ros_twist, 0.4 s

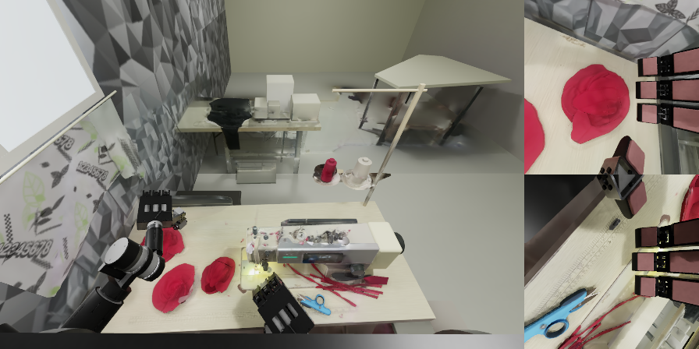R 341 -15 39, 13 85 -52, 99 -13 3, 33, tips -22 93 158, -31 123 151, -39 145 129, -36 165 104. L 624 392 144, 64 -44 -63, -44 -88 17, 42, tips -22 -99 157, -31 -140 156, -36 -161 132, -36 -179 105. Base. Camera 107 0 883, 73 1 -68, 0 -100 -1

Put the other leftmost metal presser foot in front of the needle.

right_twist: {linear: {x: -0.013, y: -0.083, z: 0.179}, angular: {x: 0.00, y: 0.14, z: 0.01}}
right_gripper: {position: 0.037}
right_thumb: {thumb_x: 0.000, thumb_y: 0.000, thumb_z: 0.000}
right_index: {index_x: 0.001, index_y: 0.016, index_z: 0.014}
right_middle: {middle_x: 0.003, middle_y: 0.012, middle_z: 0.010}
right_ring: {ring_x: 0.003, ring_y: 0.011, ring_z: 0.009}
left_twist: {linear: {x: 0.000, y: 0.000, z: 0.000}, angular: {x: 0.00, y: 0.00, z: 0.00}}
left_gripper: {position: 0.042}
left_thumb: {thumb_x: 0.000, thumb_y: 0.000, thumb_z: 0.000}
left_index: {index_x: 0.000, index_y: 0.000, index_z: 0.000}
left_middle: {middle_x: 0.000, middle_y: 0.000, middle_z: 0.000}
left_ring: {ring_x: 0.000, ring_y: 0.000, ring_z: 0.000}
cmd_vel: {linear: {x: 0.000, y: 0.000}, angular: {z: 0.000}}
